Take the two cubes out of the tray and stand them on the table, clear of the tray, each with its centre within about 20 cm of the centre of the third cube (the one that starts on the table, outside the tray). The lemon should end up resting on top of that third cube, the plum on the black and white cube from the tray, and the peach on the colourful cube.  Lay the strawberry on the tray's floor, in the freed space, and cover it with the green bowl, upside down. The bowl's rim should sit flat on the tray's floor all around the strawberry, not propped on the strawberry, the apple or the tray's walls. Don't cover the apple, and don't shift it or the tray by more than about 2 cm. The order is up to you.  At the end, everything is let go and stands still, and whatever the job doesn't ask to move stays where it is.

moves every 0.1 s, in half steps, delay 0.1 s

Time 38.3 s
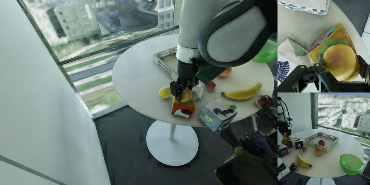C544 R534601347499600498420497440058e607458298

R508492509505504497490
R507492508505502497490
R505492504
R503492501
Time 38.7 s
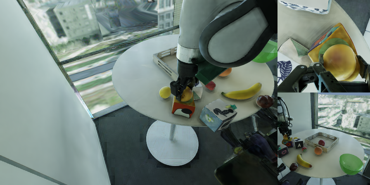C544 R535601348500600499419499441058e607458298

R503492501
R502492499
R502494499
R503496498
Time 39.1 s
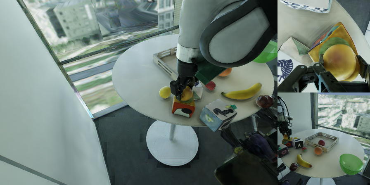C544 R534601349500600500419500442058e607458298

R502498496
R502498496
R504500495
R504500495
R503500498
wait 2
